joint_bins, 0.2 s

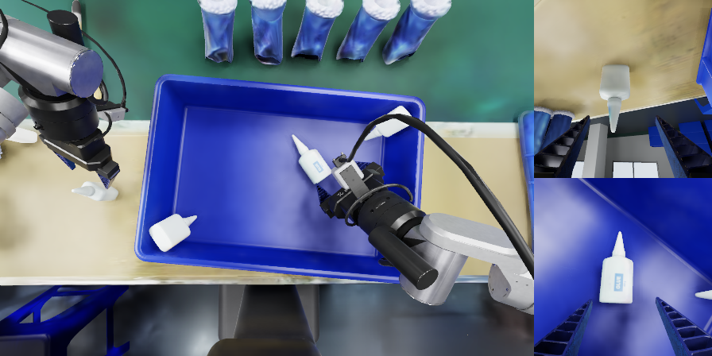R joints -48 -80 69 -137 -30 47 -40, 348 -160 82, 52 36 -78, 63 -77 6, 82. L joints -92 55 -104 -56 108 99 100, 344 372 128, -47 26 -84, -48 -88 0, 85. Camera 300 -1 700, 6 -1 -100, 0 -100 1

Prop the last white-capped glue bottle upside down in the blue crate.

136 128 126 126 137 125 137 204 131 125 128 139 128 128 135 210
